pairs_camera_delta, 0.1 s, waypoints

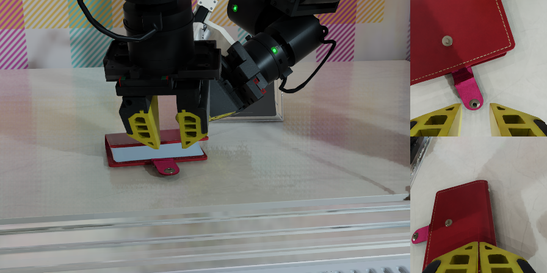R -22 -23 631, -78 59 -22, -19 11 98, 0. L -33 0 526, 5 82 57, 100 -1 -8, 22. Camera 197, 0 -95 -30

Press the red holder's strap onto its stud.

R: position x=+8 y=+13 z=-2 rotation rx=-5.6 ry=+0.1 rz=-8.6 | L: position x=+0 y=-2 z=-14 rotation rx=+3.8 ry=+11.7 rz=+14.6 grip=-1
